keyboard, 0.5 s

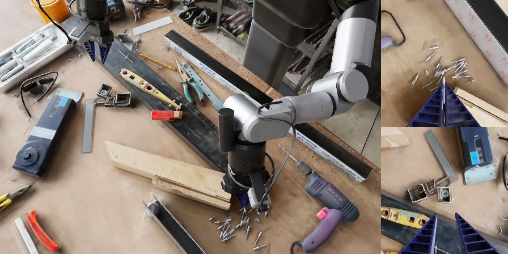R -314 825 672, -12 90 -43, -92 6 38, 34. L 142 848 195, 7 85 -53, -98 -3 -18, 6. Camera 959, 0 89 45, 100 1 0

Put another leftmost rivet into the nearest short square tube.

R> x1 L> a97 f1 w102 k1 e3 j3 x6
